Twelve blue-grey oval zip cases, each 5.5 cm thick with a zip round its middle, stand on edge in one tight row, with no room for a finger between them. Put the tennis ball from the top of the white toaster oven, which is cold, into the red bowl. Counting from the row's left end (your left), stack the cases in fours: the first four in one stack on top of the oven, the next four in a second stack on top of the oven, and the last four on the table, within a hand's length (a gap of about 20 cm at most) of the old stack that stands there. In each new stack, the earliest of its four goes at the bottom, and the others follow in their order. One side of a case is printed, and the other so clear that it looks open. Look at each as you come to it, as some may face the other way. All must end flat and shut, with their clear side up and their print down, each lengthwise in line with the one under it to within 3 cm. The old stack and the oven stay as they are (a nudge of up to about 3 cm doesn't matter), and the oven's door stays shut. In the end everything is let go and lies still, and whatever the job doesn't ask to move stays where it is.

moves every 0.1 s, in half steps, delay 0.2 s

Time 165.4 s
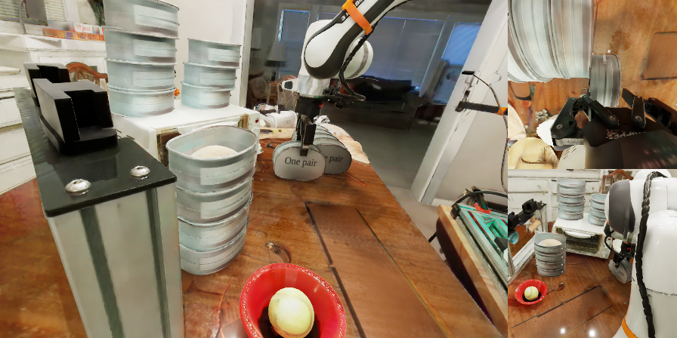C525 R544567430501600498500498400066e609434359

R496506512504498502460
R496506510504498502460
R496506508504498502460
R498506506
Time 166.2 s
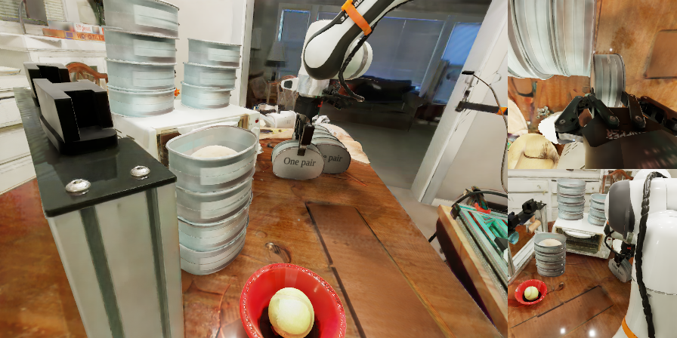C525 R542566431500600499501499400058e608434359

R500420496
R498376494
R498338490
R507360482
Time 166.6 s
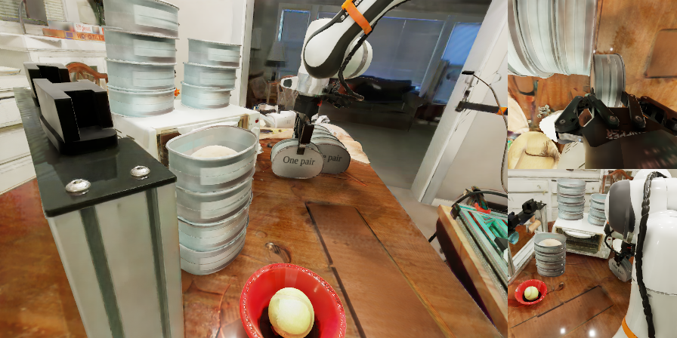C525 R541563432498600501502501400057e610432358

R515398481496504496490
R523444481496504494490
R527472483496504492490
R525484483496504490490
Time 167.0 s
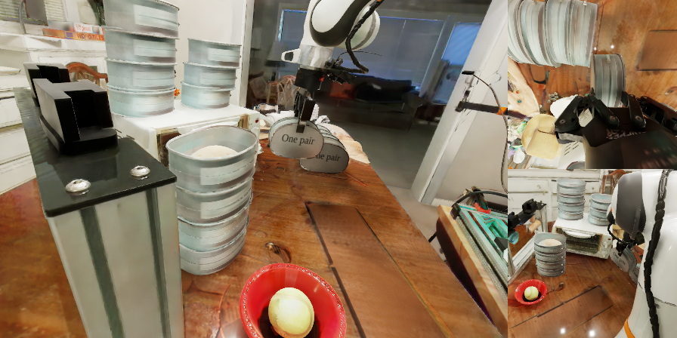C525 R538548432496600501503501400057e616428356

R525484485498504490490
R519482487498504494490
R510480490
R506484492
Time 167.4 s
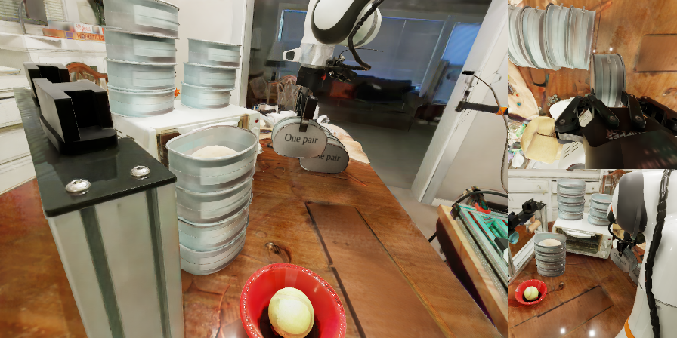C525 R541548431500600500502500400057e617428356

R504490496
R504498496
R502504498
R502506498
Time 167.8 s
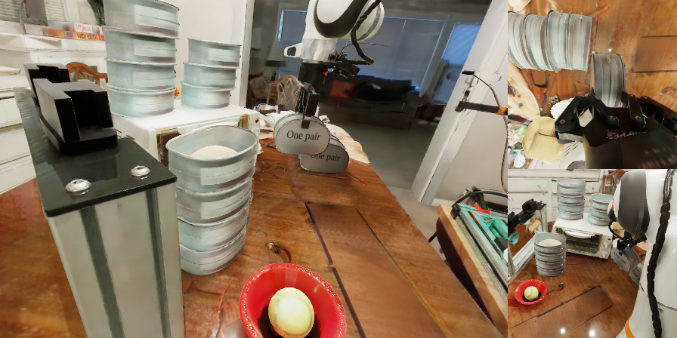C525 R541545430500600500501500400057e618427355

R500504500
hold
R496500502
R496500504
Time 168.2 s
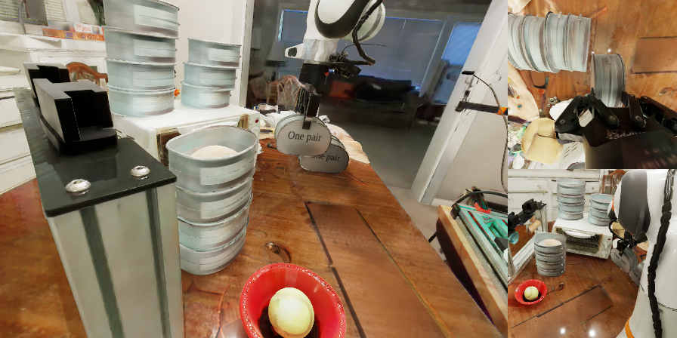C525 R542546430500600499501499400057e619426355

R496500504
R496500504
R496500504
R490458502
R484414501
R476374499508488508490
R474350495513478517490
R474342491519472521490
R475346487521468523490
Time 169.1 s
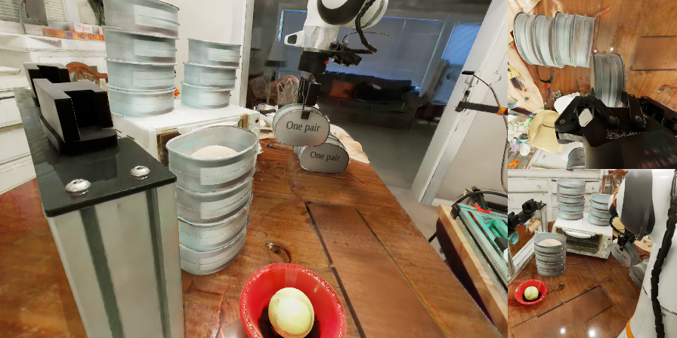C525 R538533431496600504505505400057e624424353

R471354487523464525490
R465362487525462525490
R456370490527462525490
R448374492529462523490
